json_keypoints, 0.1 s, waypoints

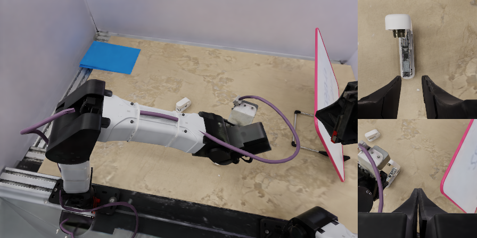R 176 -227 348, 84 30 -46, 33 -94 -1, 0. L 194 -84 102, 65 -19 -74, -26 -97 2, 29. Camera -123 1 711, 54 10 -84, 18 -98 0
{"right": {"points": [75.6, -263.0, 403.2, 172.6, -217.7, 348.1, 179.2, -236.5, 347.9]}, "left": {"points": [116.3, -61.1, 190.8, 187.7, -107.7, 102.8, 200.4, -60.3, 101.7]}}

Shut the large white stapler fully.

{"right": {"points": [72.6, -266.1, 410.8, 171.2, -220.1, 359.3, 178.0, -238.9, 359.3]}, "left": {"points": [118.3, -56.2, 194.8, 193.9, -97.1, 107.4, 204.9, -48.5, 108.4]}}
